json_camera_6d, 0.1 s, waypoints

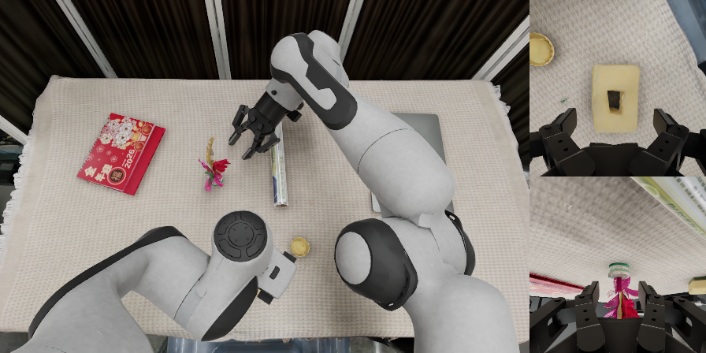R -62 -76 858, -62 70 36, 66 71 -26, 46. L -35 199 727, -2 38 92, -54 78 -33, 85. Camera 846, 1 -36 -93
{"right": {"position": [-0.062, -0.076, 0.858], "rotation": [0.438, -0.073, 0.896, 0.655, 0.708, -0.263], "gripper": 0.046}, "left": {"position": [-0.035, 0.199, 0.727], "rotation": [0.843, 0.503, -0.193, -0.538, 0.776, -0.328], "gripper": 0.085}}

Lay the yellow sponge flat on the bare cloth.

{"right": {"position": [-0.061, -0.074, 0.857], "rotation": [0.436, -0.064, 0.898, 0.656, 0.706, -0.268], "gripper": 0.046}, "left": {"position": [-0.041, 0.203, 0.732], "rotation": [0.840, 0.511, -0.180, -0.542, 0.784, -0.303], "gripper": 0.085}}
